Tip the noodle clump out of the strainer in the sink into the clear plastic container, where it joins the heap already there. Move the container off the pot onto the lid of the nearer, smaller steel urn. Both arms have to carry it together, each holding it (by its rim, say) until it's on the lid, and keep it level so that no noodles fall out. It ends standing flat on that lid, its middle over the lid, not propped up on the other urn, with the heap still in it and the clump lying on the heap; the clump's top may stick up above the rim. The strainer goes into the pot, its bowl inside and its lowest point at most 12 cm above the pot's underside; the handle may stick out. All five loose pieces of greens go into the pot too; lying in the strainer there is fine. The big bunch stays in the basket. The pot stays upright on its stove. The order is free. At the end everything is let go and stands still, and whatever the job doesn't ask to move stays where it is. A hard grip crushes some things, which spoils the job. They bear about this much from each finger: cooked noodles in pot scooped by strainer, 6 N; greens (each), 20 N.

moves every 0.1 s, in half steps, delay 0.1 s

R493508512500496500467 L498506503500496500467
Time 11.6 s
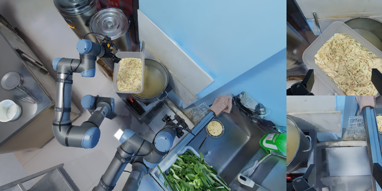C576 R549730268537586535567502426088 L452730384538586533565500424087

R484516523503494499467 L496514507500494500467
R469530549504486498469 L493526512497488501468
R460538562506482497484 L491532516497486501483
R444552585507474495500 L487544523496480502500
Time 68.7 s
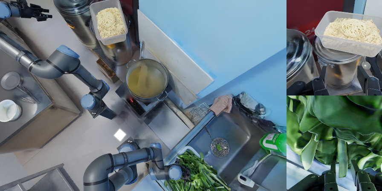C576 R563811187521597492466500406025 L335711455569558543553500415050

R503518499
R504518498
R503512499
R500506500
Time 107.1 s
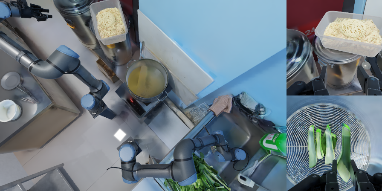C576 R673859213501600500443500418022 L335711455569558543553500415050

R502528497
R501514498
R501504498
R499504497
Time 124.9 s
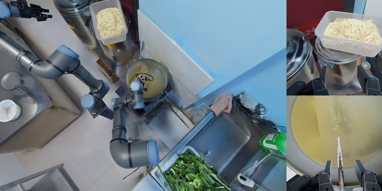C576 R493799346511596527594499467040 L335711455569558543553500415050

R495368485513500498500
R496382486511500497500
R497396489509500496500
R498424492506500497500
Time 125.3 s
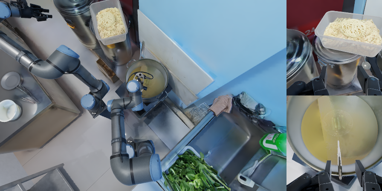C576 R492778344512594533595499467040 L335711455569558543553500415050

R499444495
R499472497
R500486500
hold
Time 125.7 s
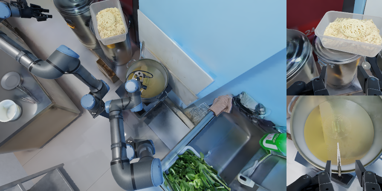C576 R492771343513593534595499467040 L335711455569558543553500415050

hold
hold
hold
hold
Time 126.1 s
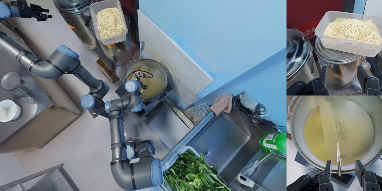C576 R492771343513593535595499467040 L335711455569558543553500415050

hold
hold
hold
hold
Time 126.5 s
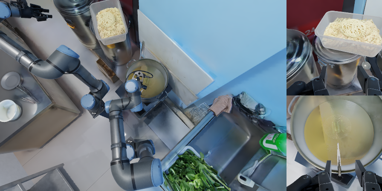C576 R492771343513593535595499467040 L335711455569558543553500415050

hold
hold
hold
hold
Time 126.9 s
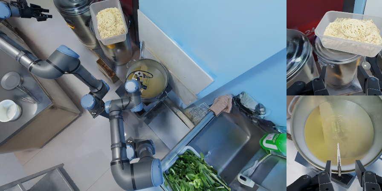C576 R492771343513593535594499467040 L335711455569558543553500415050

done
